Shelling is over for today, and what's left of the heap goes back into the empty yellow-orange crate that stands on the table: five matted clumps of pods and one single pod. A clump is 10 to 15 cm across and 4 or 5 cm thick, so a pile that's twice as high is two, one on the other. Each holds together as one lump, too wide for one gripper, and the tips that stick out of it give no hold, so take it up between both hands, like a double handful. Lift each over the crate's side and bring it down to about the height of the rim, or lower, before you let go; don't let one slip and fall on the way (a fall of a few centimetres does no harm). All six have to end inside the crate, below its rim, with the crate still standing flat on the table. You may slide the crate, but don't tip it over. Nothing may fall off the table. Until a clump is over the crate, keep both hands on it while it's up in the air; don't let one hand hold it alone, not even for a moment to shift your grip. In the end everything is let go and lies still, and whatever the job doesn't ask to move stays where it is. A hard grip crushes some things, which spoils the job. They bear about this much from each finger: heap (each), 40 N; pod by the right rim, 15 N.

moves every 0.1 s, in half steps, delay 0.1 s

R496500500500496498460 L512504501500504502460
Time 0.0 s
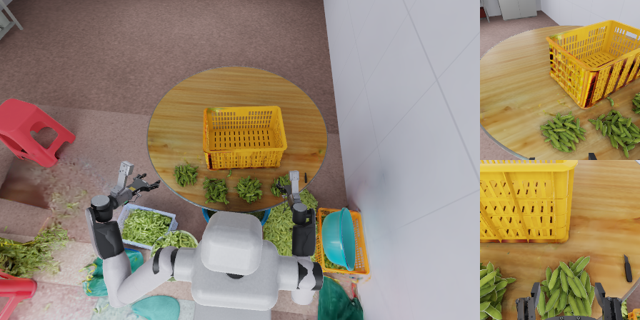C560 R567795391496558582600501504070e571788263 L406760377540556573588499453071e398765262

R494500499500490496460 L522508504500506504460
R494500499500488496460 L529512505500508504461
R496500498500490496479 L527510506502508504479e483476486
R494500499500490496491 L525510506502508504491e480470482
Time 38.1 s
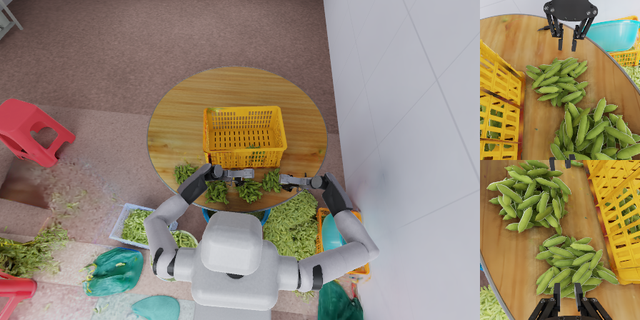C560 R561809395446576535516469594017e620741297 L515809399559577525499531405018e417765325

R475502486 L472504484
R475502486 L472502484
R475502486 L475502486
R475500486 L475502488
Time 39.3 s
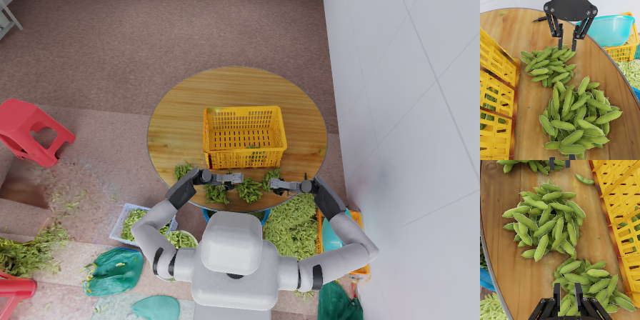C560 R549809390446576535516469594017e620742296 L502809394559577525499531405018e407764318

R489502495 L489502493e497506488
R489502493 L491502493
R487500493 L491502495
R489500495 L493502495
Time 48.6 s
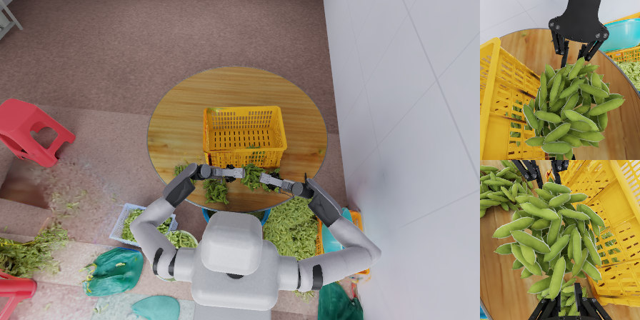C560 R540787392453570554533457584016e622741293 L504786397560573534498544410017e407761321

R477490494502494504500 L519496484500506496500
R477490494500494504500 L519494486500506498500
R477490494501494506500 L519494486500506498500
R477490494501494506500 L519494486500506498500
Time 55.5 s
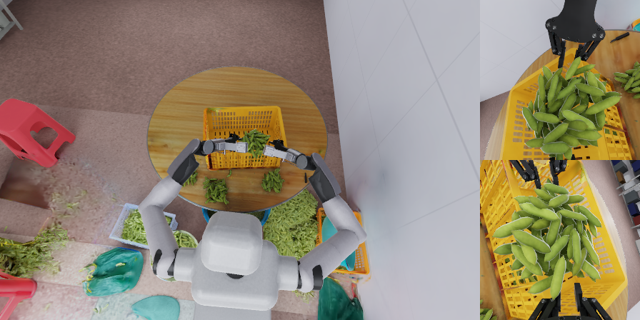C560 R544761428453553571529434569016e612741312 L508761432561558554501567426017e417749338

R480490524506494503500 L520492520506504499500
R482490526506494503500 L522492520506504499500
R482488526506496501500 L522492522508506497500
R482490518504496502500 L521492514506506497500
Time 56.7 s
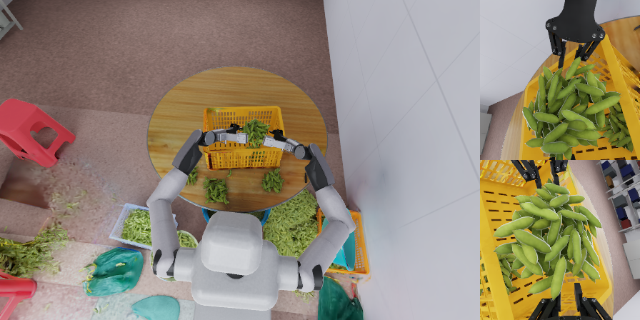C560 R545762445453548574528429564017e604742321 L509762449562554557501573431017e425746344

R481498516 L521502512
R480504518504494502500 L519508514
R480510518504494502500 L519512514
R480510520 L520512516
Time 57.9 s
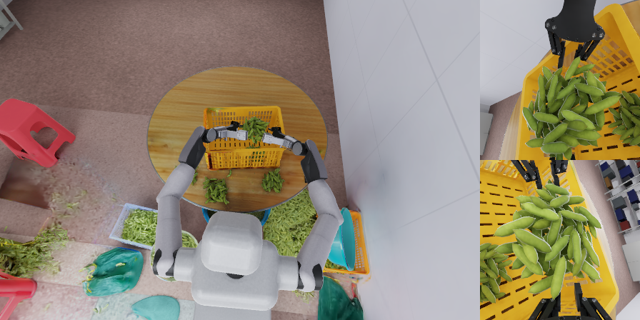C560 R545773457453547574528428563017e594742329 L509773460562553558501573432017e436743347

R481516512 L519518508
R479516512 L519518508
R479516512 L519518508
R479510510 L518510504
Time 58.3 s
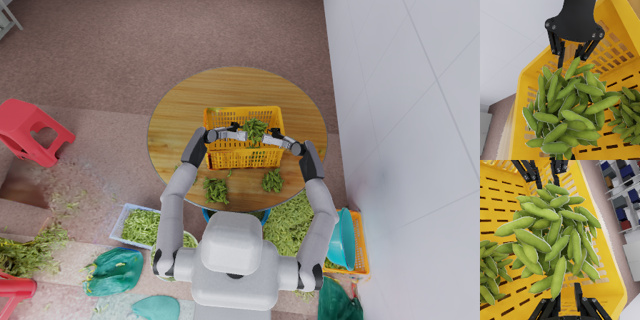C560 R545778459453547574528428564017e590743330 L509778463562553558501573432017e439743348

R480498504 L518500500
R480490500 L520492498
R492488499 L508490497
R504488498 L496490498
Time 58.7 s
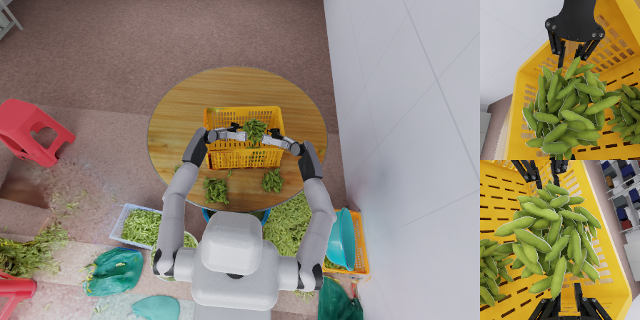C560 R545779460452547574528428564017e589743331 L509779463562553558500573432017e440742349

R516490497 L486490499
R530492497 L478494500
R530496499 L476500502
R522488494 L489494493
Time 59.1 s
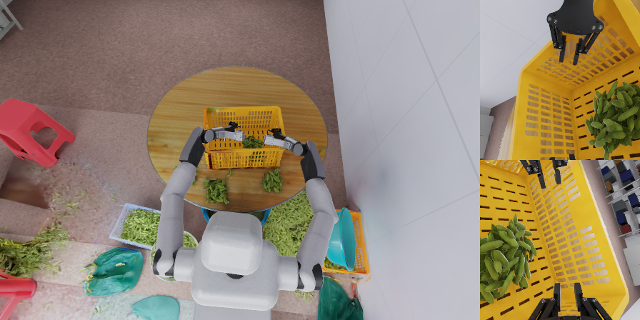C560 R548778459451546574527428564017e591743330 L506778464563552558500574433018e438742348

R511478487 L501484484
R510474483 L506478479
R510476481 L506478479
R510478481 L504480482
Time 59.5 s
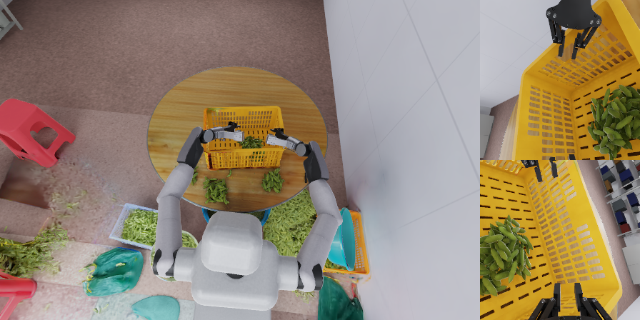C560 R550774456451546574527428563017e595742328 L507774460563552557500574433018e434744347

R508478481 L504478482
R508476481 L504478480
R510476483498500498500 L504478482e491512493
R512482479 L506486477496500500500e495514492
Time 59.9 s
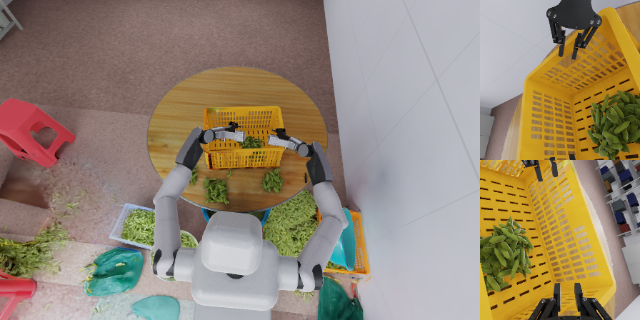C560 R551770452451547573527428564017e599742325 L507769457563552557500574433018e431745346

R512484477498498500500e517506484 L510490473
R514490473496498498500e516506482 L512492473496502500500
R514492475494500499500 L510494473494500501500
R514490475 L510492473
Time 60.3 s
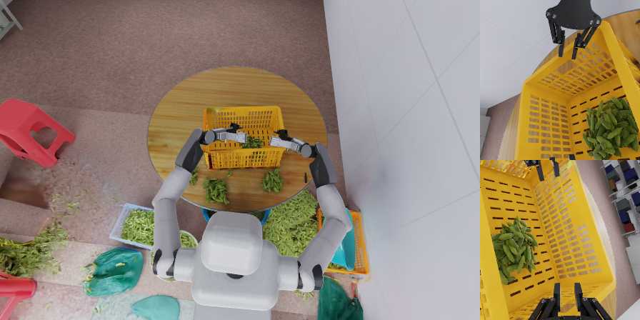C560 R552767447451550571525430567017e603742322 L510767452563554556501571430018e429747344

R514488475496498500500 L509494471496502500500
R514492473494498499500 L507496471494502501500
R514490477 L506492475
R512492475496498498500 L510496473496500502500
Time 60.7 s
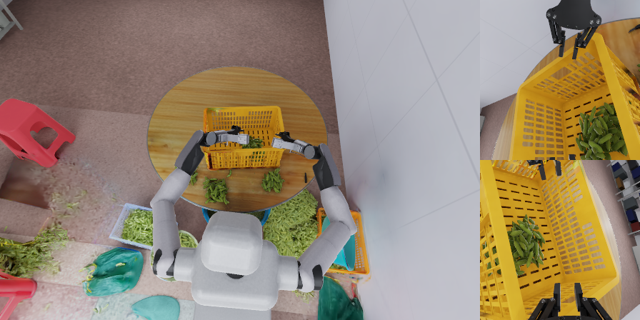C560 R554765442450552569524431569017e606741319 L511765446563556554500570428018e427748343

R514500473494496499500 L509502471494500503500
R516500474494498499500 L511504471494500501500
R516500472494498499500 L509506471492500501500
R514498473494498499500 L509504469492502501500
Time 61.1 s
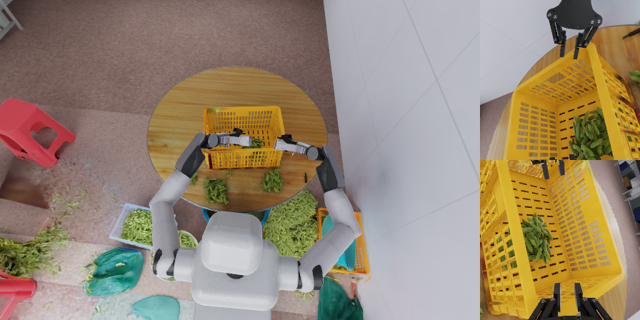C560 R556766436449556565521435573017e609740316 L514766440562558552501566425018e426749342

R516500472494498499500 L509502471494502501500
R514500473494498499500 L509504471494500503500
R516500472494498499500 L509504471494500503500
R509498485 L506504481
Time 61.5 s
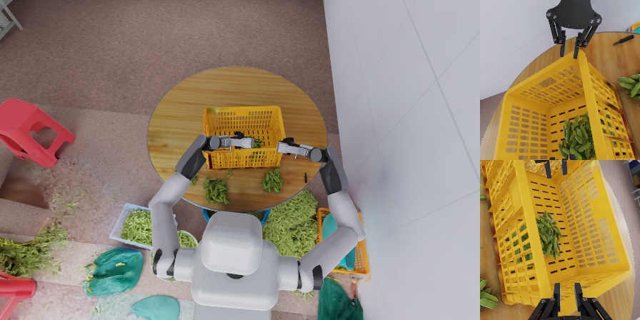C560 R558766430449560562519438576017e612739313 L516765435562561550500563422018e425750341

R511500485496500500500 L506506481496502500500
R512504477494498501500 L508508475492500501500
R518504474494498499500 L511508471492500501500
R518504474494498499500 L513508471492500503500
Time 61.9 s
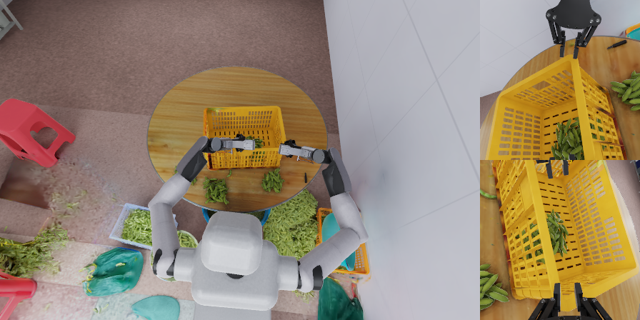C560 R560767426448562559518441578017e614739311 L517766431562563547501560420018e425751341

R516502472494498499500 L511510469492502503500
R516504472492498499500 L513508471494502501500
R516504472492498501500 L511510471492500501500
R516502476494498501500 L511510471492500503500
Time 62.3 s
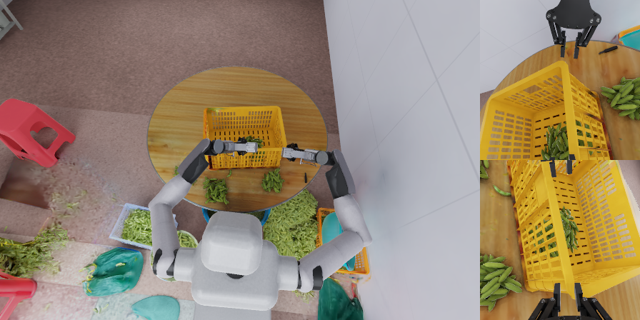C560 R563768421447565555516445582017e616738308 L519768425561566544501556417018e425752340

R516508478494498499500 L512512475492502501500
R516514480492498499500 L514518477492502501500
R516518480490500501500 L512522479490500501500
R520518482490500501500 L514520479490502501500
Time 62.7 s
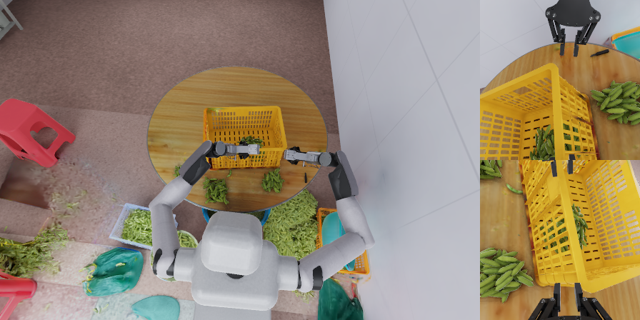C560 R565770417447568550515449585017e617737306 L521770421561568541501551414018e426752340

R520518482492500501500 L514520479492502503500
R520518482492500501500 L512522479492500503500
R520520480490500501500 L512522479490502501500
R520518482492500501500 L512520479490502501500
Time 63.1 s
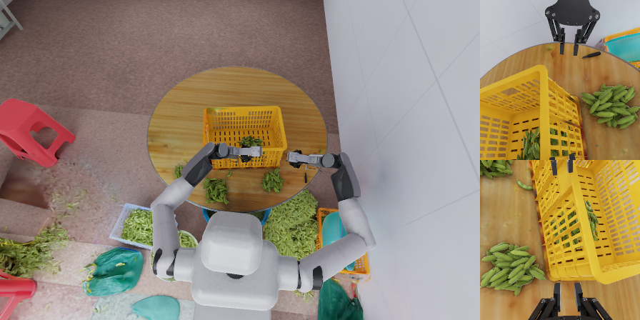C560 R568774413446571545515455588017e618737305 L524774417561571536500546411018e427753340

R517520486494500501500 L510524483492500501500
R517524488492502501500 L511528485492502501500
R515526489492502501500 L511530487494502503500e500496502
R515526489494500501500e505488493 L509528487494500503500e498496502
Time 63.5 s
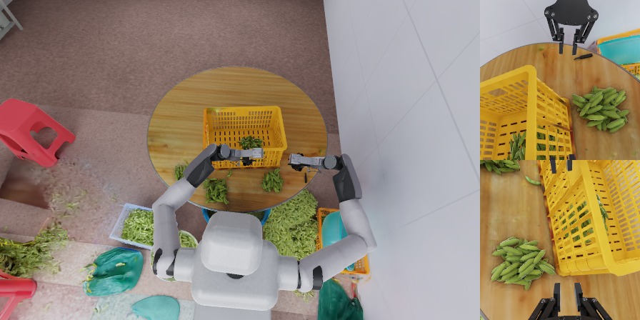C560 R571778410446573542515459590017e619737304 L526779414561573531499540408018e428754340

R515526487494500501500e508488495 L505526493496498502500
R521524490494502499500 L505526493496500500500
R517522490494502501500 L509528491494500501500
R515524489494500501500 L509528491494500501500
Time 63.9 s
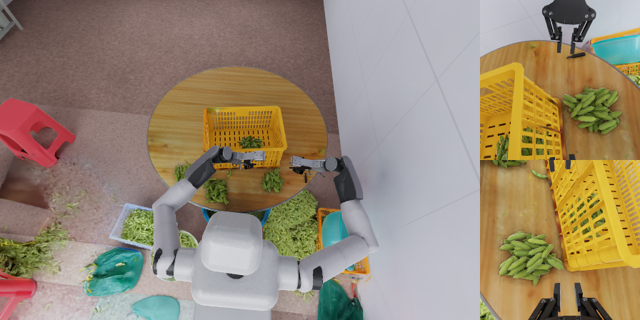C560 R573784408446574539515463592017e619736303 L527784412560575529499537407018e428755340

R513526491 L507528493
R509528493 L506530495
R509530493496502500500 L506530495498500500500
R511530491 L508532495
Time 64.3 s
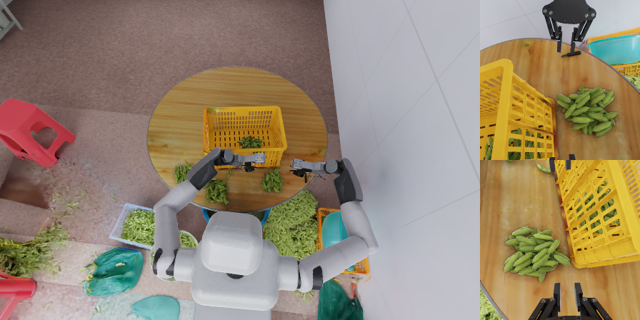C560 R575789406446575537515465592017e619737302 L528789410560575527499535406018e429757339

R509528493 L506530495
R507530493e502494500 L505532493498500502500
R509530493496500500500e502494500 L506530495
R513526493 L508528495498500500500
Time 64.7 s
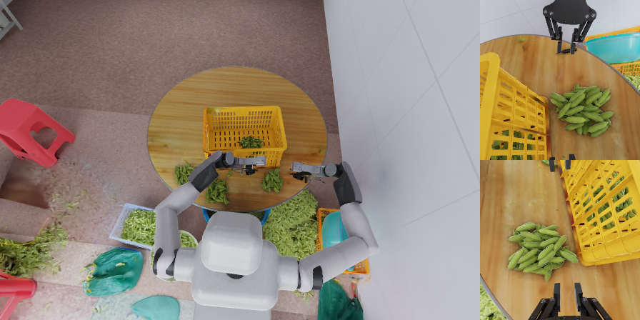C560 R576796405446576536515467593017e619737302 L530795409560576526498533406018e430759337

R508512497 L504520498
R504516498 L502518500
R504518498 L504520500
R504522496 L506524495
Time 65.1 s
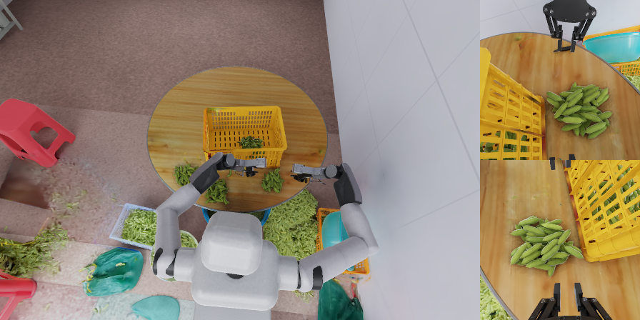C560 R577799404446576536515467593017e619738302 L530799408560576525499532405018e431760337

R504520496498500500500 L504522496
R504518496 L504518498
R504514498 L502516500500500500500
R504514498 L504516500
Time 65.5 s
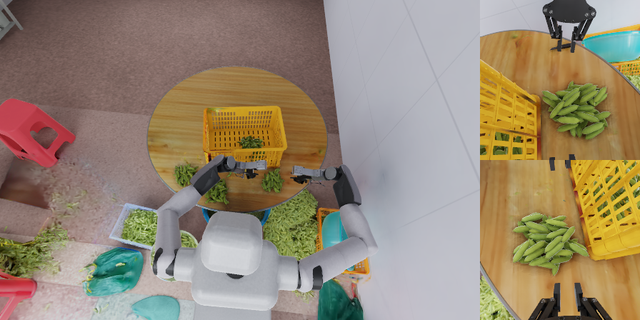C560 R578802404445576535515468593017e619739301 L531802407560576525498532405018e432762336

R504514498 L502514500
R504512498 L504512500500500502500
R504510498498500500500 L502512500
R502510500 L502510500
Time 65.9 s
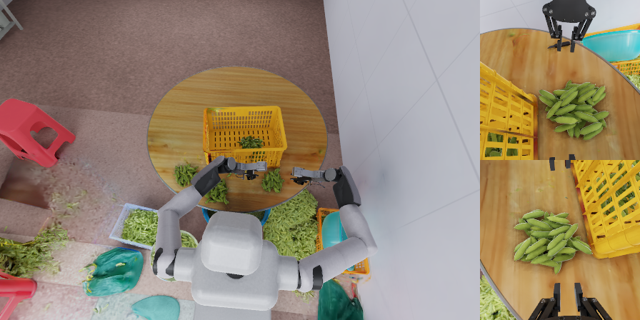C560 R578804403445576535515468593017e619739301 L531804407560576524498531405018e432762335

R502510498 L500510502
R502510498 L502512500
R504510498 L502510500500498500500
R504508498 L502510500
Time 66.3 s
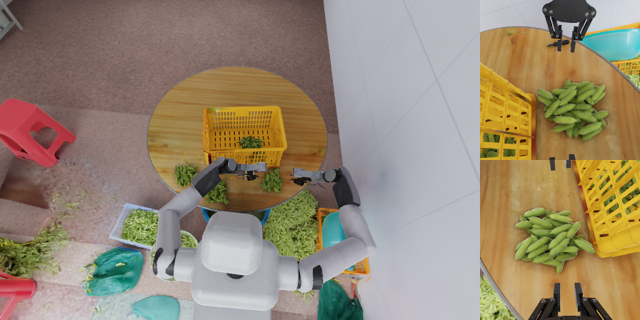C560 R578806403445576535515468594017e619740302 L532806407560577524498531405018e432763335

R504508498 L502510502
R504510500 L502510502
R504510500 L502510500
R502510498498500500500 L502512500
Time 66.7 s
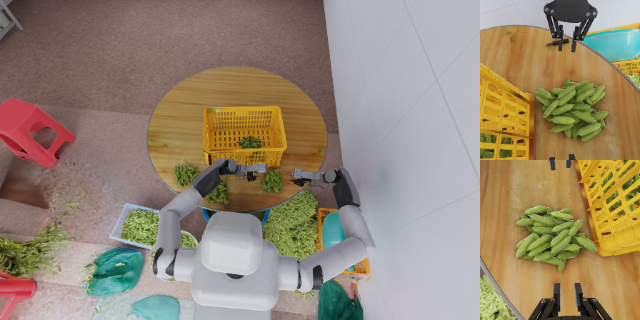C560 R579808402445576535515468594017e618740302 L532808406560576524499531405018e433763334

R502506498 L502508500
L502504502
hold
hold
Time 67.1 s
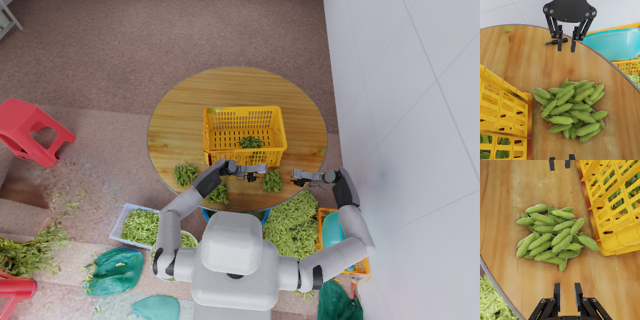C560 R579809402445577534515469594017e618741302 L532809406560577524499531405018e433764334

hold
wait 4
R492510501502500500500 L506510499502502500500
R486520501504498498500 L512520499504504502500
R480524500504496498500 L514526495
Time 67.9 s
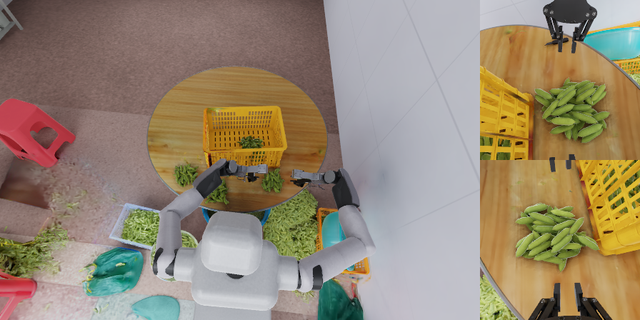C560 R578811402446577535515468593017e618741302 L533810407560576525498533406018e434764334

R478522500506496499500 L514526495502504500500
R480524500506496499500 L514528495504504500500
R484520497 L510524495504502502500
R488520499504498498500 L508524495
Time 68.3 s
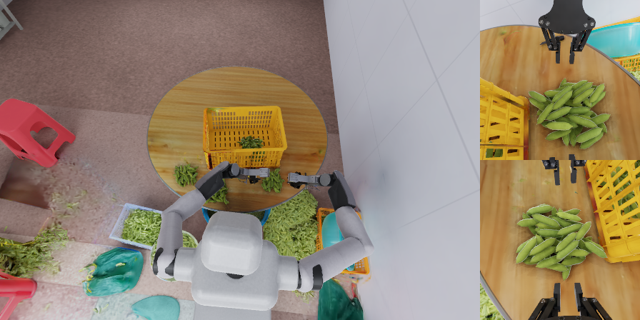C560 R574815402445576536512465593017e617743302 L536815406560576526495536407018e436765333

R492522501504496498500 L506524497504502502500
R490524499504496500500 L504526498
R494522501 L506524495502504500500
R496522498502498498500 L504522498
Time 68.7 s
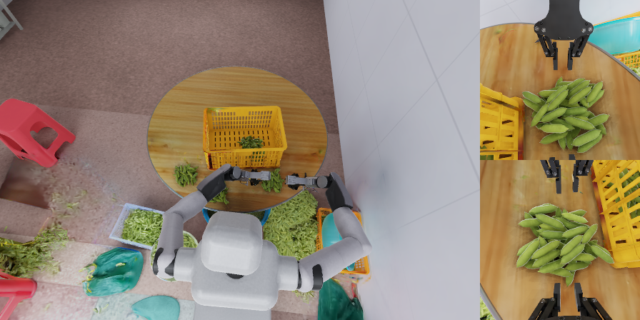C560 R573819403445575537510462592017e616745302 L537819406560575527493539408018e437766333

R496518500 L502520498502502502500
R494514501504498500500 L504518496
R496514500 L506516495502502500500
R498512500 L502512498
